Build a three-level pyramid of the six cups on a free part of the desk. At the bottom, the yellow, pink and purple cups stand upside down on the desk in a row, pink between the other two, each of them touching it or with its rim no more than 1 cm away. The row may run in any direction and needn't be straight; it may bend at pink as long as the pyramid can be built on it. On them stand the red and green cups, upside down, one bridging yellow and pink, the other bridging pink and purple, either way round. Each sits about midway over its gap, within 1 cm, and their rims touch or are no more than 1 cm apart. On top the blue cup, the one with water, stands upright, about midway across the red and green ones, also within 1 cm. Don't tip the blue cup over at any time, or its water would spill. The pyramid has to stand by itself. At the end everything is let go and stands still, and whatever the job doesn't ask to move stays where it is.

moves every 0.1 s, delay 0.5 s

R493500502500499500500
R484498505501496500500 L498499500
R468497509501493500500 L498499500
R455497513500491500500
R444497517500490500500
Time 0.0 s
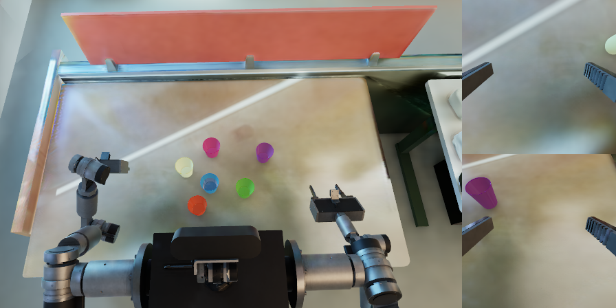C568 R593790335496565576600501504092e613766213 L394786350499596529600500501092e388770291

R438496518501489500500
R435496519501489500500
R435496519501489500500
R435496519501489500500
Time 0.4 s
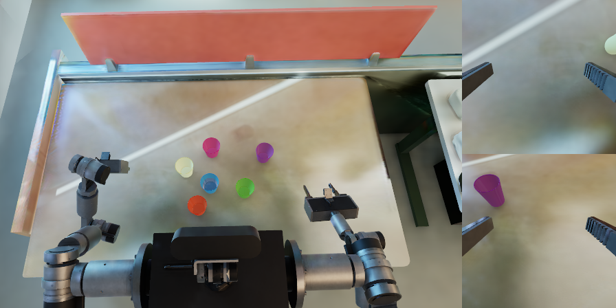C568 R585791337492566575599500510092e610769217 L394786350499596529600500501092e388770291

R435497518501489500500
R434499518501489500500
R435502518501489500500
R436504518501489500500
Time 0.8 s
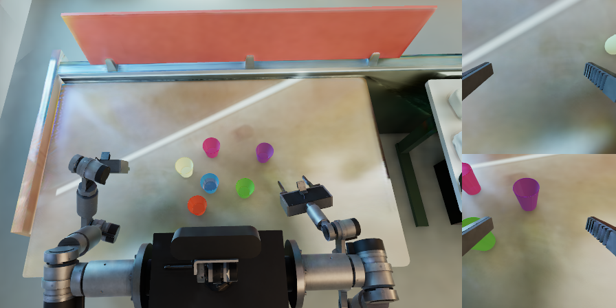C568 R560792343481566572597500525092e597779232 L394786350499596529600500501092e388770291

R435505518501489500500
R435508517501489500500
R435510517501489500500
R436512518501489500500 Le494499500
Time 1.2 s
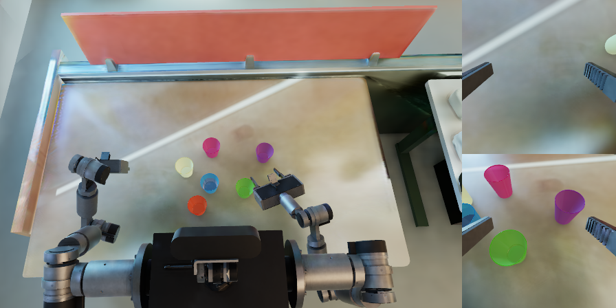C568 R533793349471567568592500539092e582782245 L394786350499596529600500501092e388770291

R436513518501489500500 Le494499500
R436514517501489500500
R436514517501489500500
R438514517501489500500
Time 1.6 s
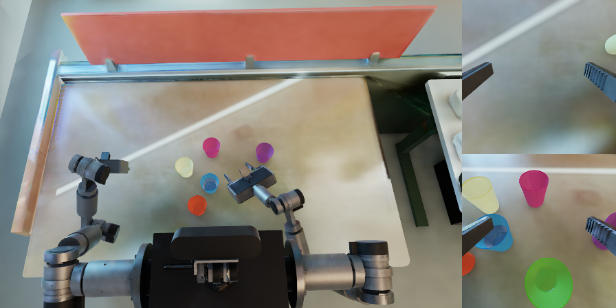C568 R506799355461567562585501553092e571781256 L394786350499596529600500501092e388770291

R439513517501489500500
R451511514501490500500
R463509511501492500500
R479505507501495500500
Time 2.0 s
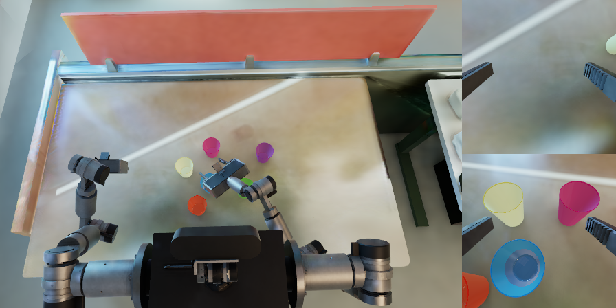C568 R480807361452568555576501565092e562777268 L394786350499596529600501501092e387770291

R490500504
R496498502
R497497501
R498496502
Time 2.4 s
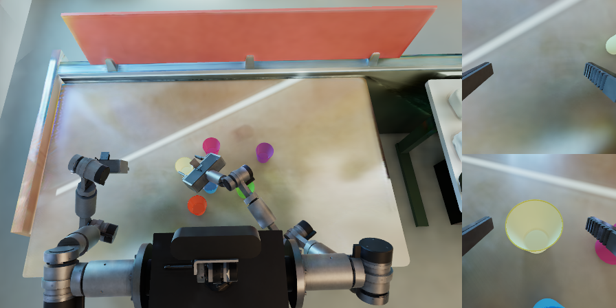C568 R458815366444568548566501575092e553770281 L394786350499596529600501501092e386770291

R498496502
R499496501
R499496501
R499498501
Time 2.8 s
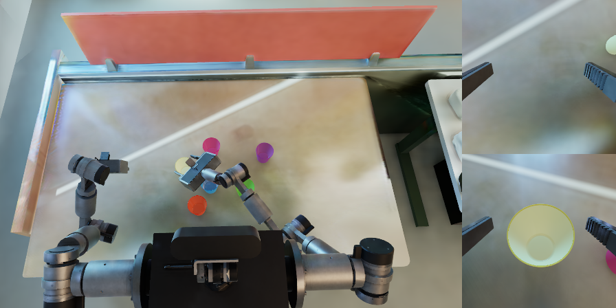C568 R454817367443568546564501577092e551768284 L394786350499596529600501501092e386770291

hold
hold
hold
R499505502
R497511503501500500500
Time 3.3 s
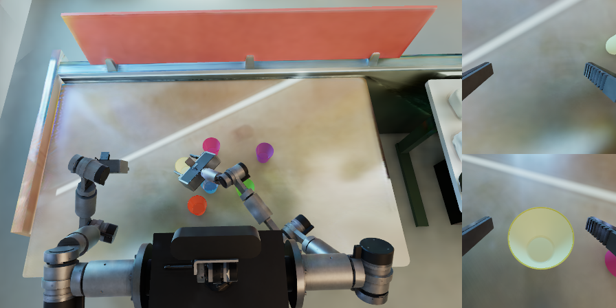C568 R454816367443568546564501577092e551768284 L394786350499596529600501501092e386770291

R496515504
R496517504502500500500
R498512502
R500508500
R500503500500500500476
R500501500499500500476
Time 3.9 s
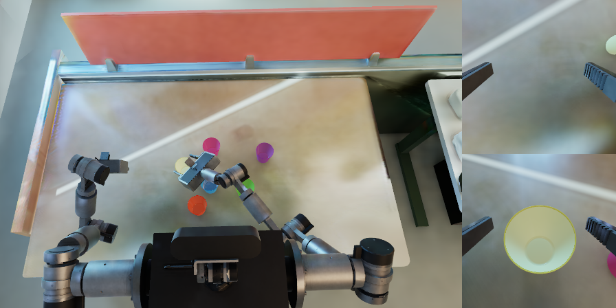C568 R453819368443567547563500577092e551767285 L394786350499596529600501501092e386770291

R500500500500500500485
R500500500500500500490
R500500500500500500491
R500500500500500500491
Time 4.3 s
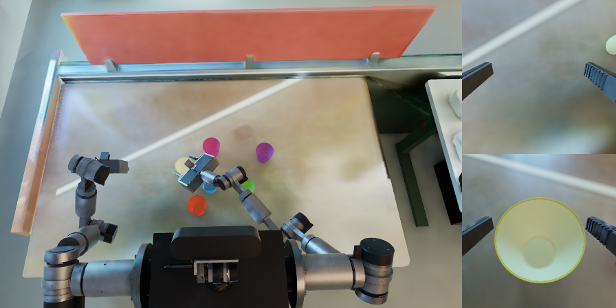C568 R452823369443566548563499577088e551767286 L394786350499596529600501501092e386770291

R500494500
R500488500
R503477500498502503490 L506500501501500496500
R506468500497503506490 L511500502503500492500
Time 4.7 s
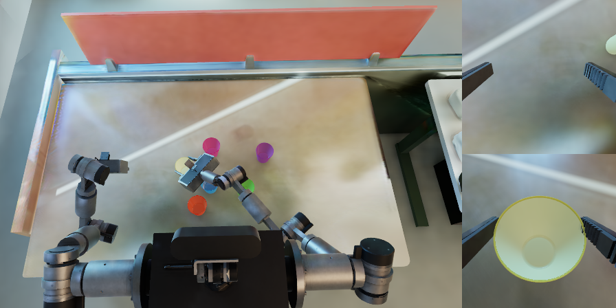C568 R452824369443567548563499577079e551767286 L394786350499596529600501501092e386770291

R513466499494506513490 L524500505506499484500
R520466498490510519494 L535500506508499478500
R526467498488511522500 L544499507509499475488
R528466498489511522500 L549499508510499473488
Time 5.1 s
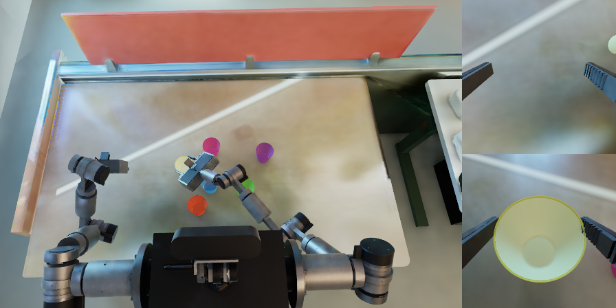C568 R452819369442566548563499577079e551767285 L394786350500596529600500501092e387770291

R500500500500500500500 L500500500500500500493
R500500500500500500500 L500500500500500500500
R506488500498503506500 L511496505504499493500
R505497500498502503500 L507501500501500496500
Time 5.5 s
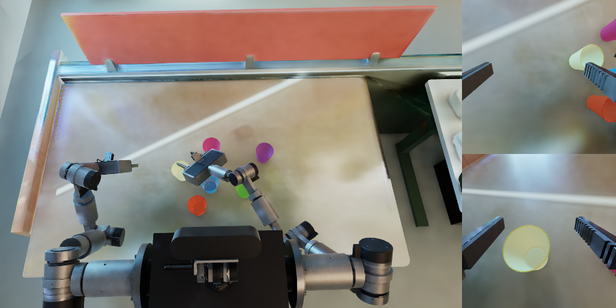C568 R458804369434558547569522569070e555771280 L406786353523589539597474501090e393774286

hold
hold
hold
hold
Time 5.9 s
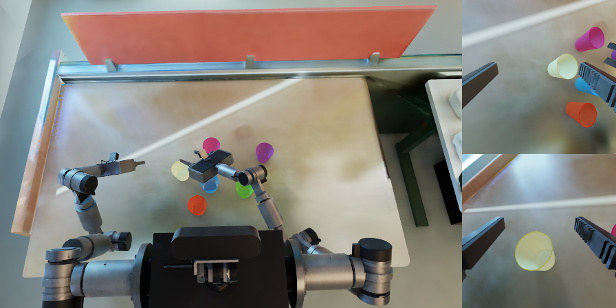C568 R462798369430553548570534563069e557773277 L413785354535583545592461500082e398776281

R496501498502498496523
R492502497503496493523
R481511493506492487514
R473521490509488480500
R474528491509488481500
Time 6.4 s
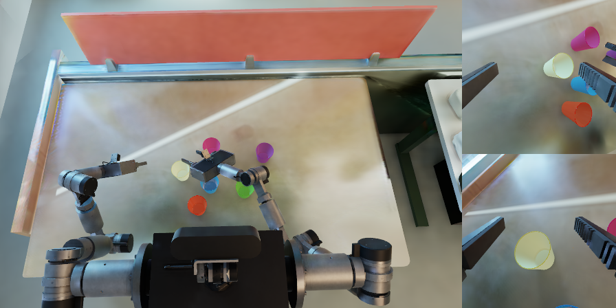C568 R463798369430553548570535562069e557773276 L414786354536582545592460500082e399777280

R478531493508490484500
R487523495505495490500
R494513498502498496500 Le507500502
R498506500 Le507500502
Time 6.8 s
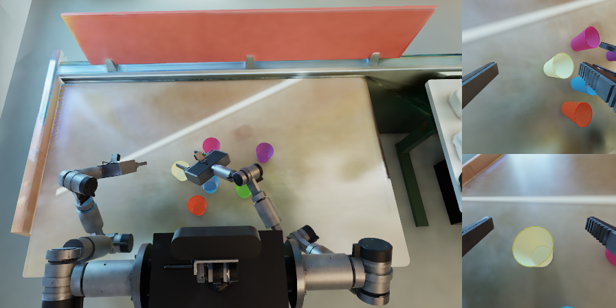C568 R458802367435560546568520570092e554771279 L414786354536582545592460500082e399777280

R500502500
hold
hold
hold
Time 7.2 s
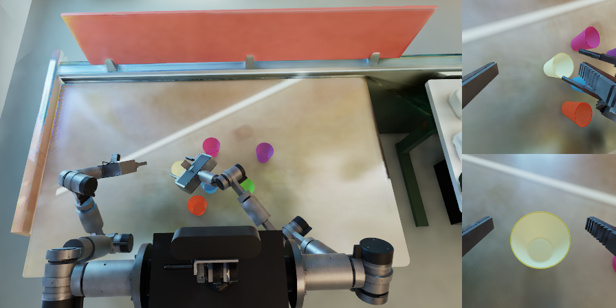C568 R450813363442568545561500579092e549767283 L414786354536582545592460499082e399777280

R499506502
R497512503501500500500
R496518503
R496521503
R498515502
R499509501
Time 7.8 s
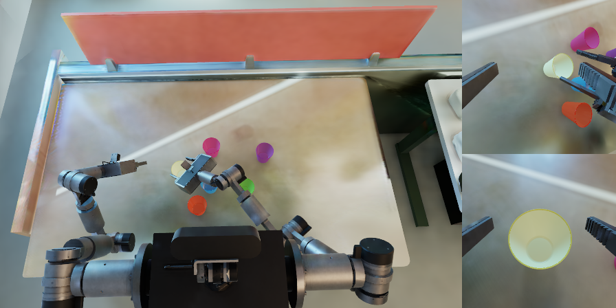C568 R450815364442568545561500579092e549767283 L414786355536582545592460499082e400777280

R500504500501499500477
R500501500501499500477 Le505500501
R500499500500500500486 Le505500501
R500500500500500500490
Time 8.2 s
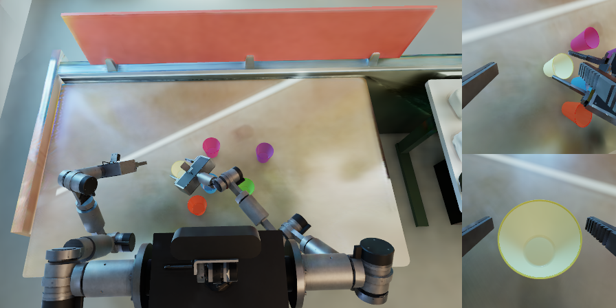C568 R449822365442568545561500579092e549766284 L414786355536582545592460499082e401777280

R500500500500500500490
R500500500500500500490
R500494500
R500488500
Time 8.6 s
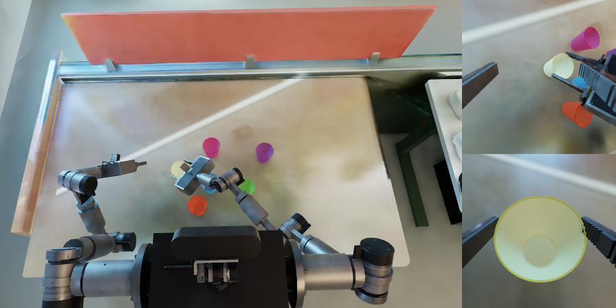C568 R448823365441567545560499580079e549766285 L414786355536582545592460499082e401777281

R503476500499502504490
R505468500497503507490
R512466500495505514490 L504500501501500496500
R518465501493507520490 L508500502503500493500
R524467501492508522490 L518499504506499485500e521506482
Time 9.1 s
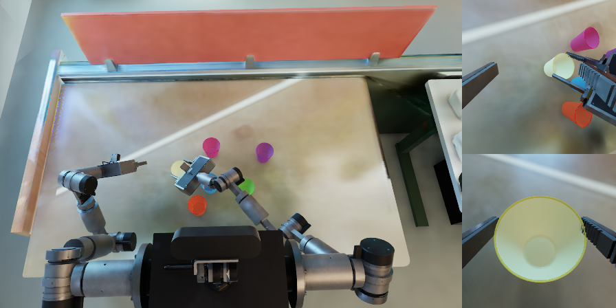C568 R448822365441567545560498580079e549766284 L414785355536582545592460499082e402777281

R526466500491508523490 L525499505508499478500e529507474
R527469500491508523490 L531499506509499474500
R527472501492508523490 L535499507509499473500
R527476501492508523490 L536499508509498473500
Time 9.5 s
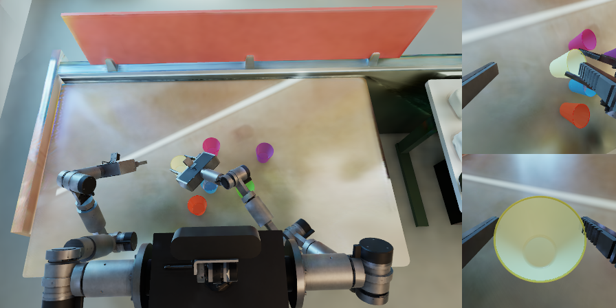C568 R451807365434560546564513576079e553770280 L415785355539580547590457499082e403777279

R527479501491508523490 L535499508509498473500
R527485501491508523490 L535499507509499473500
R527489501491508524490 L535498507509498473500
R527494501491509524490 L535498507509498473500
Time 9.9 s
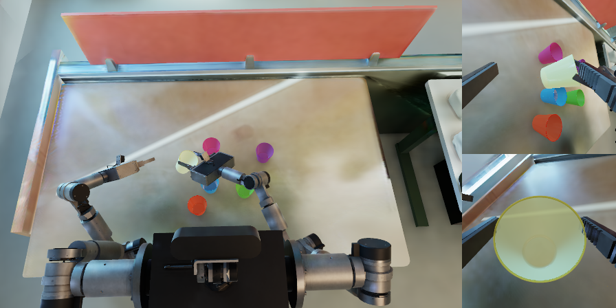C568 R462793366422542547562545564079e561776272 L426785358560557556572431492082e414779270

R527497501491509523490 L535498507509499473500
R527500501491508524490e498499479 L538498506507499477500
R527500501491508524490e492497481 L542498505506499481500
R524500501491508523490 L539499503504499488500
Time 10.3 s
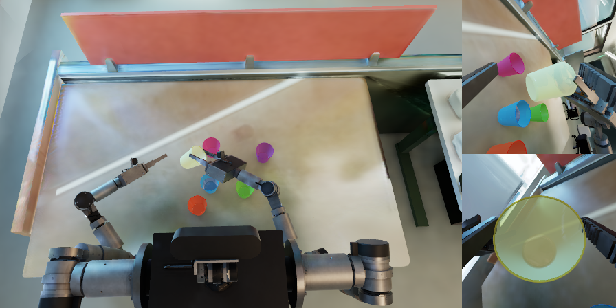C568 R473784367417520553549572550079e566779262 L441784362575520564541411480082e426779260

R520500500492508522490 L534499502501499495500
R514500500494505516490 L522499501
R508500500496503510490 L513499500e499501494
R504500500498502505490 L506500500e494504494
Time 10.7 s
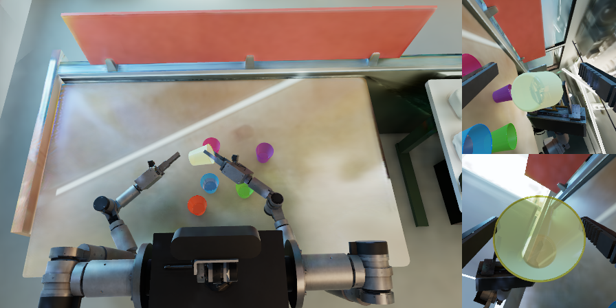C568 R485783368421500562526591533079e566779253 L457784365574485565509406468082e435776258

hold
hold
hold
hold
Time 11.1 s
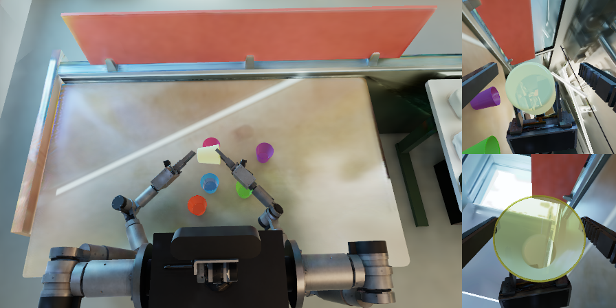C568 R492784368429487570504598521079e561777247 L469783367572477565502406466082e442773258

L506501500
L512502500500501499500
L517501500
L520501500
L516500500e496502495
L510500500e491505494
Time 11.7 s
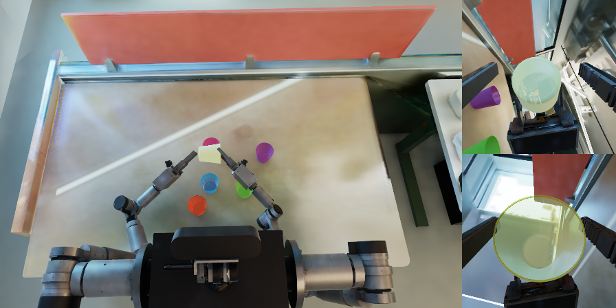C568 R493783368431486571501598521079e560776247 L470783367572478566502406466082e441774256

L503502499500501500472
L501500500500501500472
L500500500500500500481
L500500500500500500491
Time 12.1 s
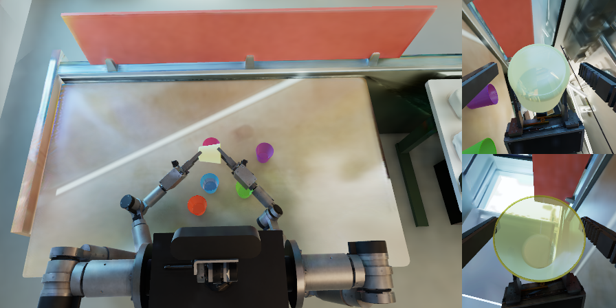C568 R493783368431486571501598521079e560776247 L478784367573477565501406466082e443773256

L500500500500500500492
L500500500500500500492
R500500500500500500514 L499500500
R501500501500500500514
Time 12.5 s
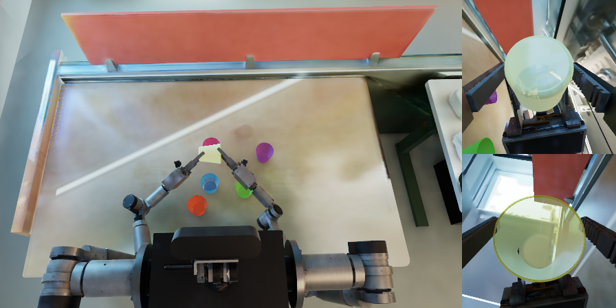C568 R493784368431486571501598521079e560776247 L479784367573477565500406466062e441774255

R508500501500500499509 L492500500
R514500500 L485500501
R511501503502498492500 L481501504500499508490e484508495
R507501506503496486500 L480501506500499515490e483508493
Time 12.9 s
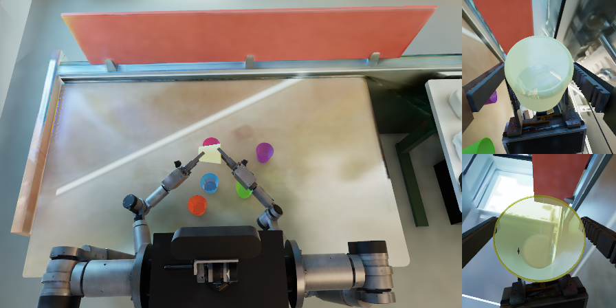C568 R493784368431486571501598521081e560776247 L479784367573477565500406466062e440774255

R501501510504495479500 L479502509499499520490
R495502513505494474500 L478503512499499524490
R492503515505493472500 L477503514499498527490
R492505516505493472500 L477504515499498527490
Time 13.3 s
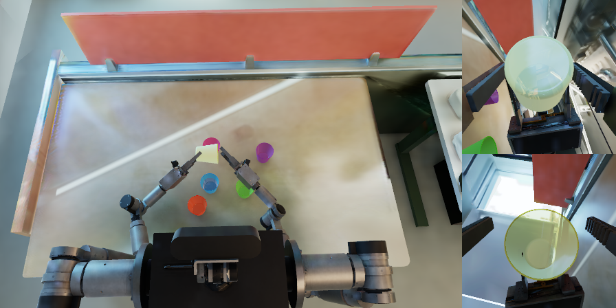C568 R496783369430487570503598521092e563777248 L475784367573479565503406466062e438775254

R492508517506493473500 L477507515500499526490
R491511517506493473500 L476510515499499526490
R491515516506493473500 L476515515499498526490
R491518517505493473500 L477518515500498527490
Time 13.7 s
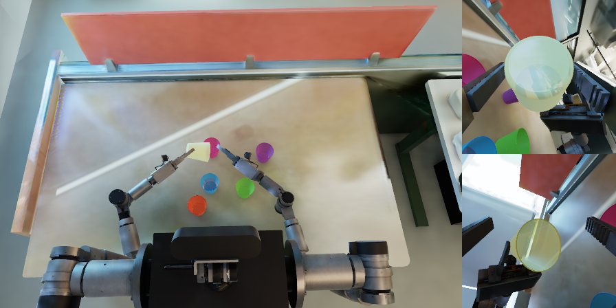C568 R495784373423507563530591527092e574781256 L466785371575504566532410469062e433777254

R491522516505494474500 L477523515499499526490
R491524517505494474500 L476525515499499526490
R491527516505493474500 L475530515499498526490
R491526517505493474500 L476533515499498526490
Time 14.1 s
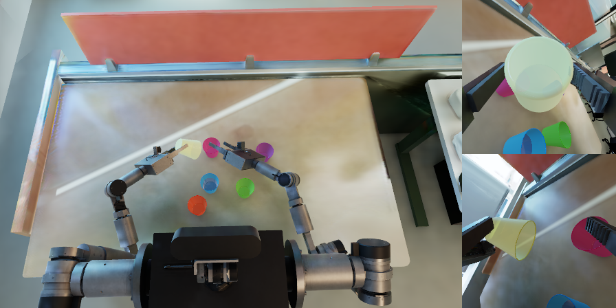C568 R491789379424532557559570539092e579780273 L455789377566534567565429472062e431778261

R491527515505493474500 L478534514499499526490
R491525514505493475500 L480534512499499525490e498500505
R494520510503495481500 L486533508499499519490e496501500
R497515506502497487500 L490533506499499513490
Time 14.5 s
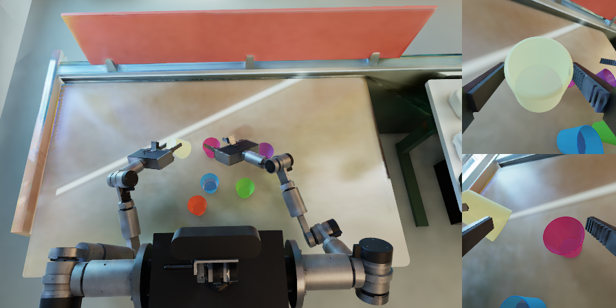C568 R487799386436556553577540550092e575775288 L445800383546558567588458476062e430777267

R499509503501498494500 L495527503500500506490
R499503502 L498520500
L499512500
L500506500
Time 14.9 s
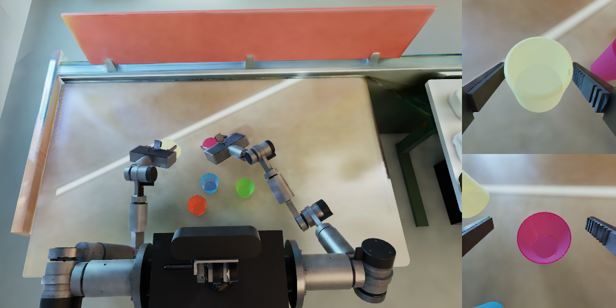C568 R483811391454572552580507560092e567767299 L437814388521572566597492478062e430777269

hold
hold
hold
hold
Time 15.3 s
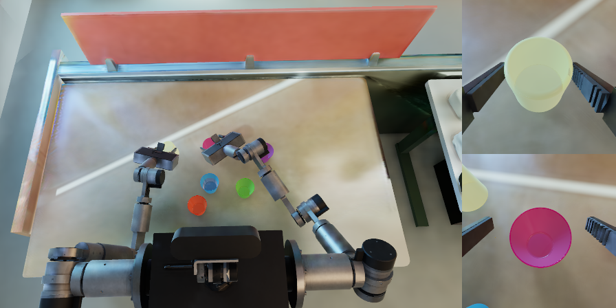C568 R483814392459575552578500562092e564764302 L435824389515574565597500477062e429777268

R500507501 L499501499
R499514502501501499500 L499502499
R498519503 L500504498
R497522503 L500504498499500500490
R499517501 L500503499
R500510500 L500502500
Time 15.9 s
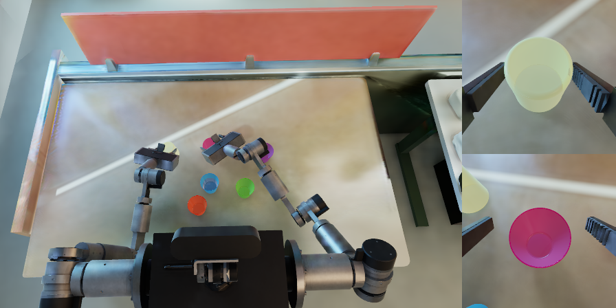C568 R483815392459575552578500562092e564764302 L435825389515574565597500477062e429778268

R500504500500500500477 L500501500500500500514
R500501500500500500477 L500500500500500500511
R499500500500500500486 L500500500500499500505
R500500500500500500490
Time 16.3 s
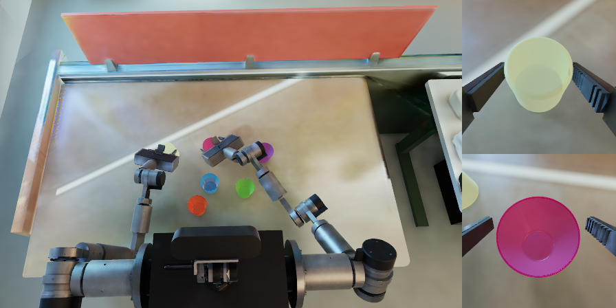C568 R482823393460575553579499561092e563764301 L435826388515574565597500478062e429778267

R500500500500500500490
R500501500500500500491
R499493500 L499494500
R500487500 L500487500
